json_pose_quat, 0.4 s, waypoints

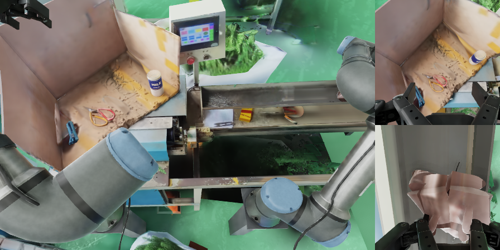R 538 -875 17, 0 0 -100, -100 1 0, 48. L 390 396 511, 48 -3 -87, -1 -100 2, 87. Camera -175 -26 860, 53 0 -85, -2 -100 -2
{"right": {"position": [0.538, -0.875, 0.017], "rotation": [0.003, 0.705, -0.709, 0.001], "gripper": 0.048}, "left": {"position": [0.390, 0.396, 0.511], "rotation": [0.013, 0.968, -0.003, 0.250], "gripper": 0.087}}

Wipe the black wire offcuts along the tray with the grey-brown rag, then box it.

{"right": {"position": [0.538, -0.879, 0.013], "rotation": [0.003, 0.705, -0.709, -0.001], "gripper": 0.011}, "left": {"gripper": 0.088}}
